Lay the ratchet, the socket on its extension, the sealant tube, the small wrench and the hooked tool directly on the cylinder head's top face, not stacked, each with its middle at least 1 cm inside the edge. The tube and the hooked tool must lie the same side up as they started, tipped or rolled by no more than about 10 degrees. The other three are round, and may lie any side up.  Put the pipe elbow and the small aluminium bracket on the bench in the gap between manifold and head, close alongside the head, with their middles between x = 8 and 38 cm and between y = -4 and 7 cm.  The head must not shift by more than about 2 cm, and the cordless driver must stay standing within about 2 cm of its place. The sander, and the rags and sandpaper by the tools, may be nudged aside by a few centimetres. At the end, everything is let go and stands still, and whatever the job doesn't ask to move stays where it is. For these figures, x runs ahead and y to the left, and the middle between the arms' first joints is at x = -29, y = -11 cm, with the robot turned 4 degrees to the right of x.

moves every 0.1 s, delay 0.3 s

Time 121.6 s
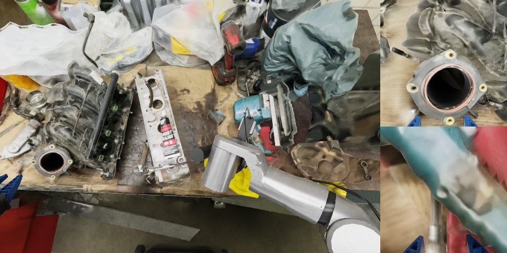C569 R550677299544583535587470461032e569598239 L395623266498570571600499503030e368606170

R515499501
R514499501
R514499501
R514499501
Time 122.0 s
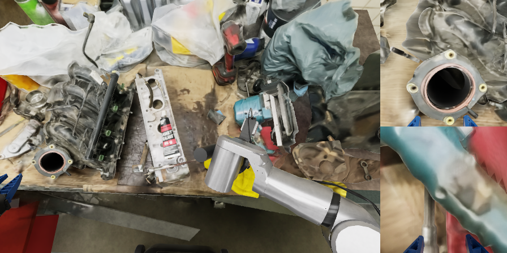C569 R552677299543583534587470461032e570598239 L395623266498570571600499503030e368606170

R515499501
R514499501
R514499501
R514499501e508505498
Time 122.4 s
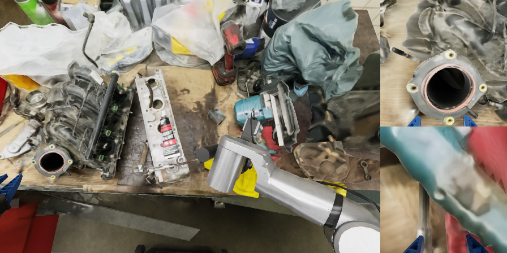C569 R553677299543583534587470461032e571598238 L395623266498570571600499503030e368606170

R515499501e508505498
R514499501
R511498501
R510498501
